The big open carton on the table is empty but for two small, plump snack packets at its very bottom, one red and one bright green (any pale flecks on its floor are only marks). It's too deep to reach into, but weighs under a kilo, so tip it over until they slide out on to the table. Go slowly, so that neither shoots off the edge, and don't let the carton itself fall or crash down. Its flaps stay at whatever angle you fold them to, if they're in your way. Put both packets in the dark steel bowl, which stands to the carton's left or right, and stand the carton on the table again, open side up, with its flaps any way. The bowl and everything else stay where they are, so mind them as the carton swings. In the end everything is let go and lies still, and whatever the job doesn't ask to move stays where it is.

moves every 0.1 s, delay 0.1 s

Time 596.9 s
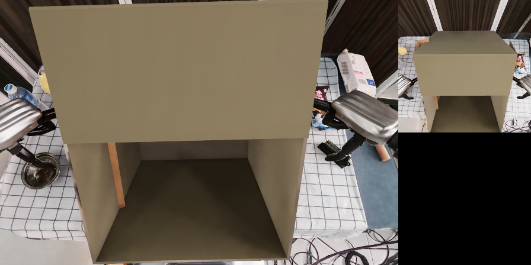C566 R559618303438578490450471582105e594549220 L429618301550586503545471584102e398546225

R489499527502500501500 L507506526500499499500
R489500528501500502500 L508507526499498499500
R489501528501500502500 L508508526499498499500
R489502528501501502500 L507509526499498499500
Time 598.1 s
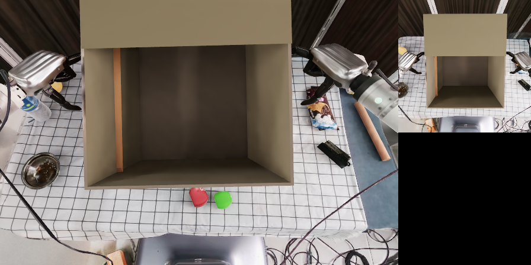C566 R557624340434575503463465586105e593566242 L431624339552584515531465588102e402562245

R489513525502500501500 L507521521501499500500
R489513524503499501500 L507521521
R488513522503500501500 L507521519500499500500
R486513520503502501500 L506521519501497501500
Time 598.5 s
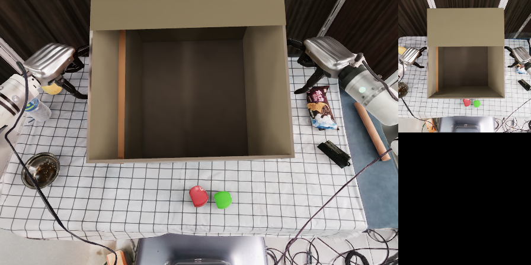C566 R557630351435576507465462586105e590575249 L432630349552583519528462588102e404571251

R485511519502502501500 L506519518501496501500
R485507519502502501500 L506515518501496501500
R486504519503502501500 L507512517501496500500
R486503518502503501500 L507511516501496501500
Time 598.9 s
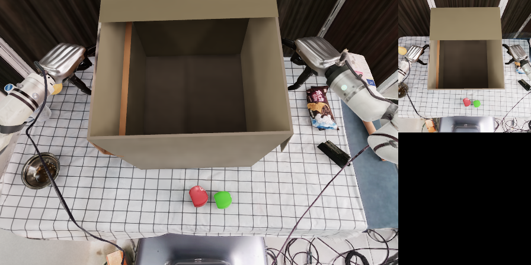C566 R556637359438578512469462587105e587583253 L432638357548585523523462590102e407579255

R487503516502503501500 L507510514501496501500
R487502514502502501500 L507510513500496500500
R488502512502502501500 L507509511500497500500
R488501511502502501500 L507509509501497501500
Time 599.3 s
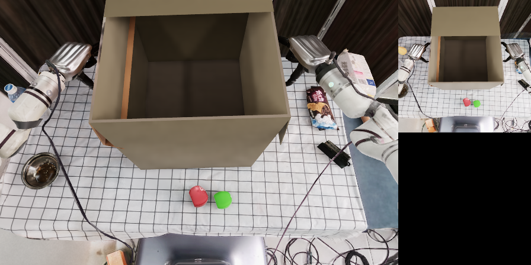C566 R555642365441579516474463589105e584587256 L433642363544585527518462591102e410584257

R487501509502502502500 L507508507501497501500
R488500508502502502500 L507508506500497500500
R488497505502501502500 L507505503
R489498504 L506505502
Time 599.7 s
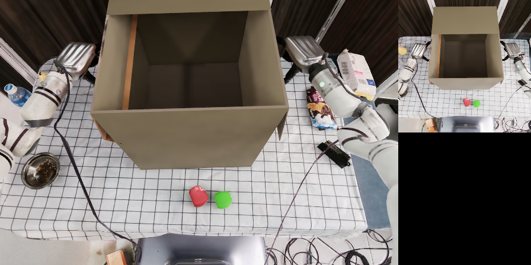C566 R554645368443580520478462590105e582590257 L433645366541586531514461591102e412587258

R489500503501500502500 L505508502499500500500
R489501503501500501500 L505509501
R489503503 L504511501
R489505503 L504514501
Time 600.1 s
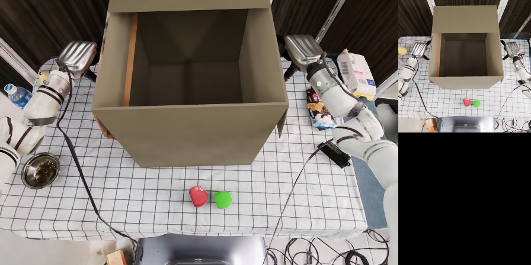C566 R554645370443579522481461590105e581592258 L434645368542585532512460591102e413589259

R490506501 L503514499
R490506499 L503514496
R490505498 L503513495498501502500
R490505497 L503513495498501502500
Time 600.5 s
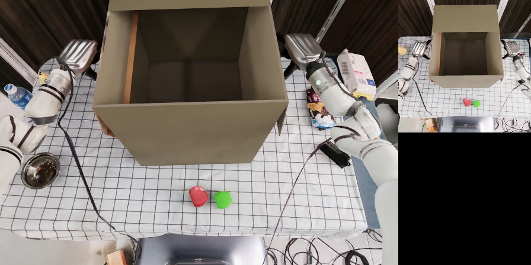C566 R554645371442578523481460590105e580594258 L434645369542585533512459590102e414591259

R490505497 L504513495497501501500
R490505497 L504513495497501501500
R490505497 L503513495497501501500
R490505497 L503513495497501502500
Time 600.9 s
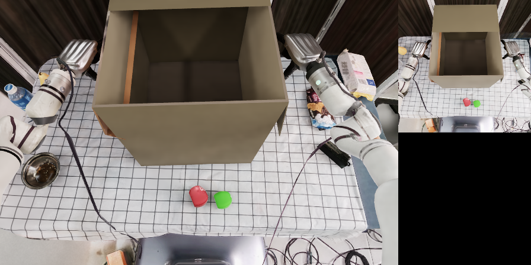C566 R554645371443579523481460590105e580594258 L434645369542585533512459590102e414591259

R490505497 L503513495498501502500
R490505497 L503513495497501502500
R490505497 L504513495497501501500
R490505497 L503513495497501502500
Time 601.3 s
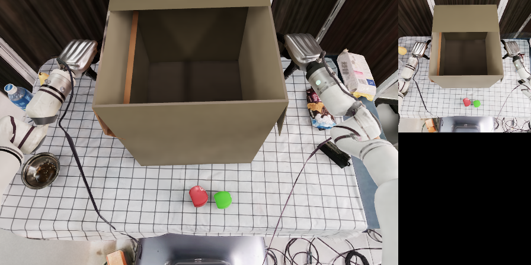C566 R554645371443579523481460590105e580594258 L434645369542585533512459590102e414591259

R490505497 L503513495497501502500
R490505497 L503513495497501502500
R499501498 L494507492497501501500
R509498499 L484501490
R517498493 L479502479
R524499488 L474503471
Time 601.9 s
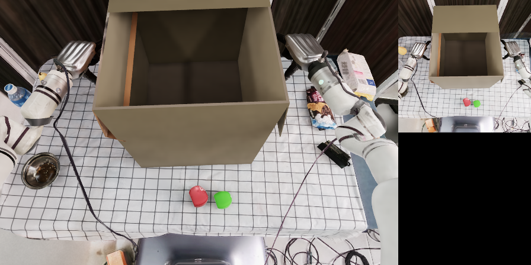C566 R554645370441578521479460589105e581593258 L433645366543585530515460591102e412589258

R526499488 L474503474499497500500
R524498484500503500500 L476503474499497501500
R522498477 L478507469496498503500
R524498474499503501500 L476507466495498503500
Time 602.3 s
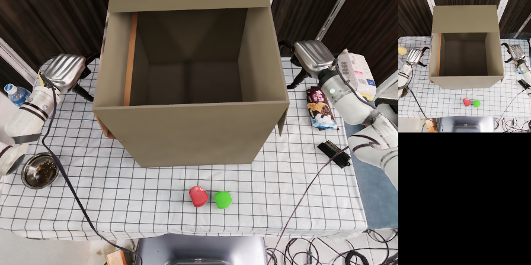C566 R560645363442579521477460589105e587589254 L428645354542586530516461591102e405580254

R526497474 L476511467494500505500
R525497473 L477519467491500507500
R525497472 L478522467490501508500
R519498483 L482516479493500506500
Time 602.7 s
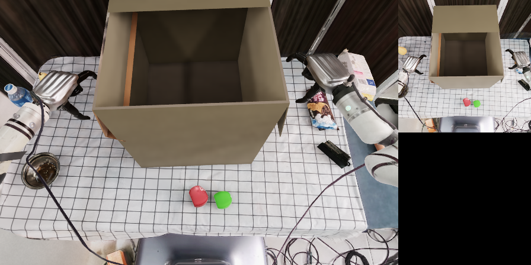C566 R566644351442579520478460589105e595583247 L423648342538590522520469593102e401573250

R518497483 L483518480493500507500
R517495476 L482524473491501509500
R521495471 L481527468489501510500
R518497483 L484518480493500507500
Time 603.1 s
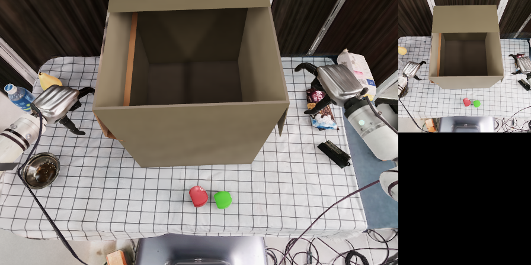C566 R570642342441578521478460589105e600578241 L420655332531594512526479594102e400569248

R513500495 L485518480493501507500
R508502499 L485524473492502509500
R507502499 L484529468490502511500
R508502500 L486519479493500507500
